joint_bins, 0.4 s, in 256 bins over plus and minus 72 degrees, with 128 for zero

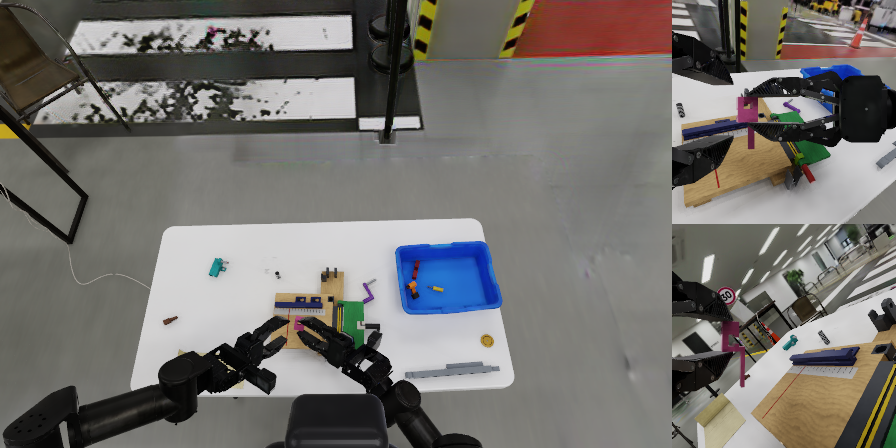R joints 7 -20 31 -117 -136 4 -26, 370 94 177, 53 81 -25, -62 17 -77, 35. L joints 70 93 34 -145 -10 23 -5, 358 145 197, 58 -56 -59, -62 17 -77, 59. Camera 55 -30 1339, 49 2 -87, 1 -100 -2

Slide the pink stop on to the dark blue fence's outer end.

128 127 129 128 128 127 128 0 129 133 128 129 132 130 132 146
